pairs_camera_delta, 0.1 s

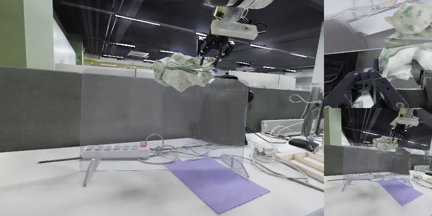R 187 -181 644, -12 69 72, -99 -11 -6, 53. Camera 341, 6 -99 -12

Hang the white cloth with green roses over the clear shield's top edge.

position x=-14 y=+3 z=+40 rotation rx=-7.9 ry=-1.0 rz=-0.4 grip=-40
